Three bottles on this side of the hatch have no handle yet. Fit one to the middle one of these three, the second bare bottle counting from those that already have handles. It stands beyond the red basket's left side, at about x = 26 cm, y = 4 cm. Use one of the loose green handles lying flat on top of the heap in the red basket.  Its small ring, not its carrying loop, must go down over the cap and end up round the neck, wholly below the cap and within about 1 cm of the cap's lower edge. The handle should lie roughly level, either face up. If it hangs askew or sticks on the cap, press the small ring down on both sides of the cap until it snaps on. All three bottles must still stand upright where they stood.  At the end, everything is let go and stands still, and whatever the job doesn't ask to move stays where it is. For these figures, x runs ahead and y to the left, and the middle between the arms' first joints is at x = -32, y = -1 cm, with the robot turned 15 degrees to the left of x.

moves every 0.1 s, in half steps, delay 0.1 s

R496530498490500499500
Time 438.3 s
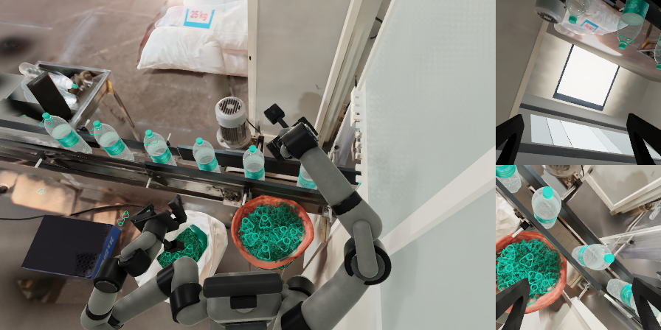C557 R527670383496582557579468552090e559651289 L436684340500538593408536485089e391734267

R492560496482500499500 L496498500
R492548496486500499500 L494498500
R490552497484500497500 L496500500
R488560495480498497500e478496507
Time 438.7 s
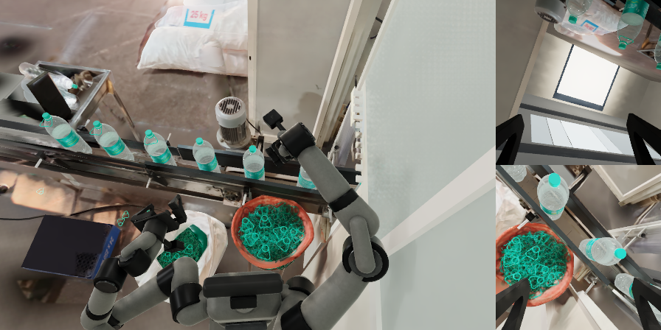C557 R527678382496587550580473554090e558651291 L436684340500538593408536485089e391734267

R490550497484498497500e474494501
R490542497488500497500
R484544495486498499500
R492540498488500499500
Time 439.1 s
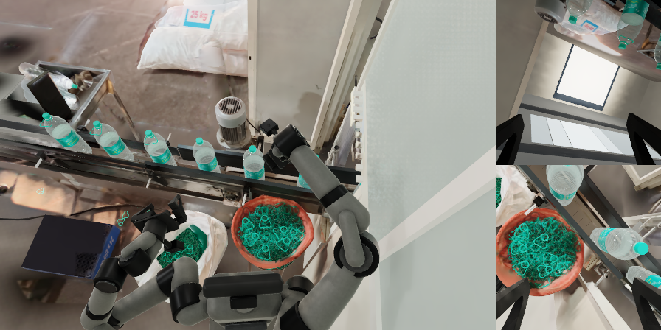C557 R525690381497592538579479557090e555651293 L436684340500538593408536485089e391734267

R490550497484500499493
R490566495480500499493e475500519
R492550498484498497500e473498511
R488544495486498499500
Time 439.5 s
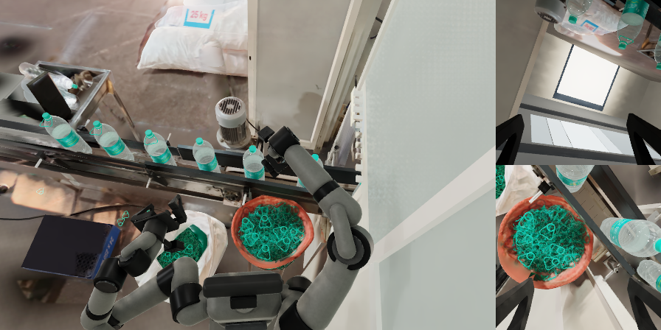C557 R525702380499596527579485559082e552651296 L436684340500538593408536485089e391734267

R482548497484498499500
R488544497486500499500
R494554498484500499495
R492562496480500499495e475506527
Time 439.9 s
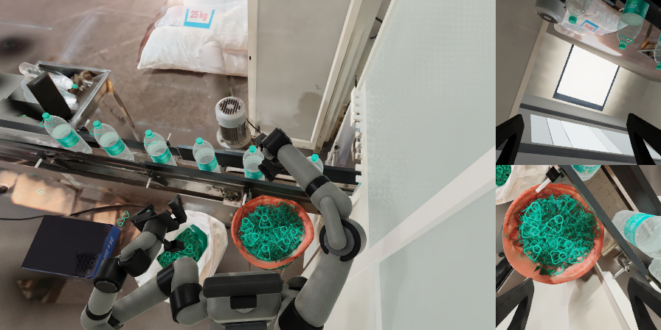C557 R522710380499598518578490561081e549652301 L436684340500538593408536485089e391734267

R494550496484500499500e471502518
R486548495486498497500
R484556497482500499500
R488546497486500499500
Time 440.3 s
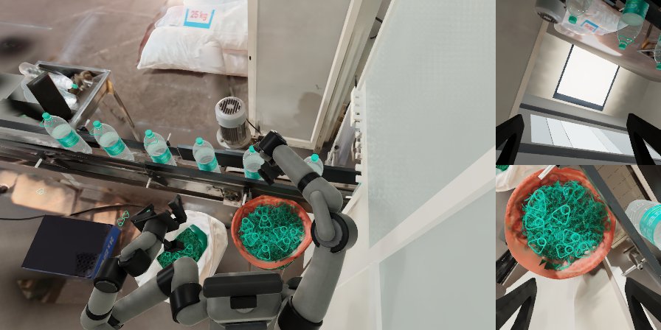C557 R521720379500600507578495562077e545653305 L436684340500538593408536485089e391734267

R492558494490486499494
R490562495496472500494e504506506
R490546493496478502500e498502502
R498546494496478500500
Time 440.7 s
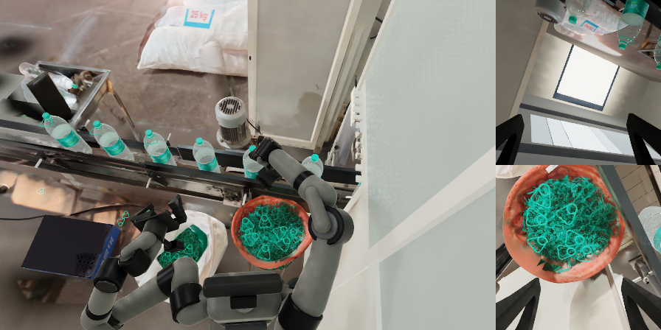C557 R520732379500600501572499570071e545656309 L436684341500538593408536485089e391734267

R486558495500466500500
R488546491498476500500
R498552492496478500494
R496560498500468502494
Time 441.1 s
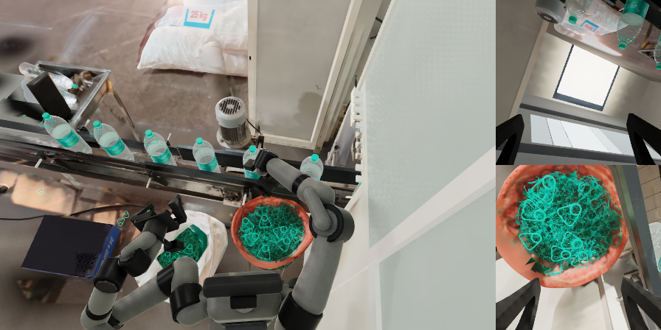C557 R518741379501600501557498582070e546657311 L436684341500538593408536485089e391734267

R493552490496476502500
R495552490496476500500
R492562496500466500500
R491548489498476502500
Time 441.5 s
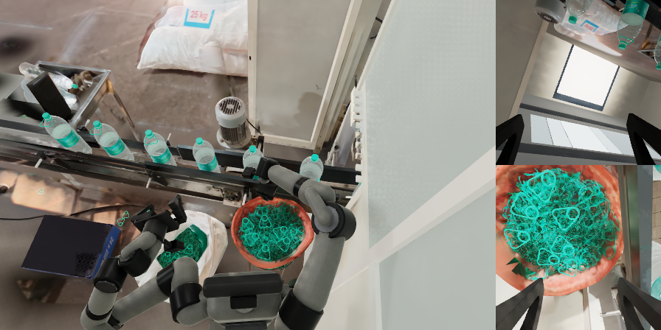C557 R517752379500600502539498592065e548659313 L436684341500538593408536485089e391734267

R497554488496478500494
R494562498498468500494
R492548494498476500500
R495554488496476500500
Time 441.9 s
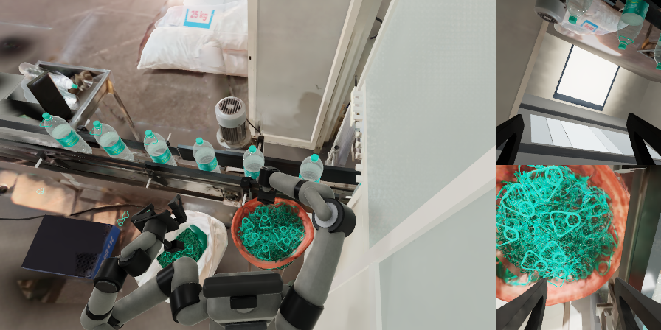C557 R516762379500600502522498598059e549663317 L436684341500538593408536485089e391734267

R490564493498466500500
R492550494498474500500
R495556490496474500500
R490562497500466500500
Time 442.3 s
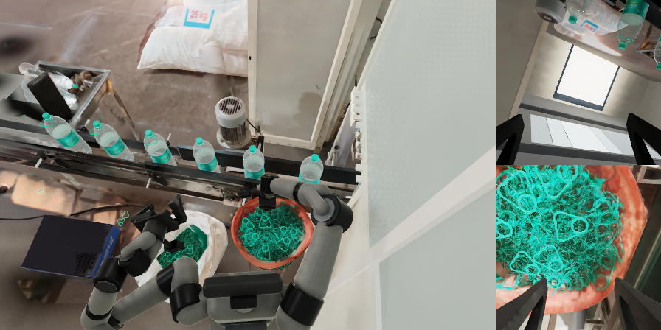C557 R515773377500600500503500600059e550667321 L436684341500538593408536485089e391734267

R492548496500476500500
R496554494498476500500e511532525
R496562504502466500500e510540529
R494550498498478502500
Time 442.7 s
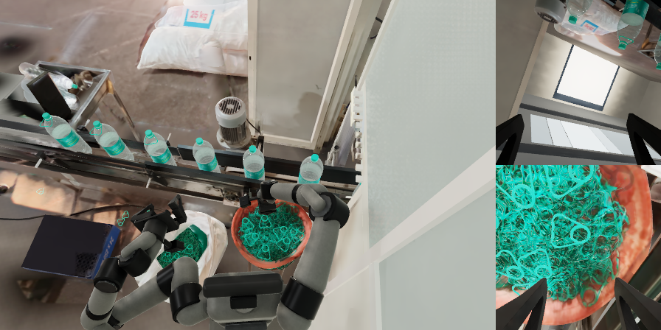C557 R514784377501600500481500598059e550671325 L436684341500538593408536485089e391734267

R500546496498486500500
R498546502502482500500
R496546504502482500500
R496534496498492500500e511528515
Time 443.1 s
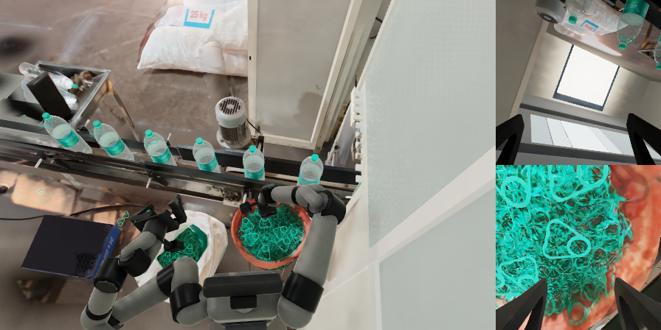C557 R514793377501600500468500595059e550677330 L436684341500538593408536485089e391734267

R496524502e513526513
R496522502
R502526498
R500520502
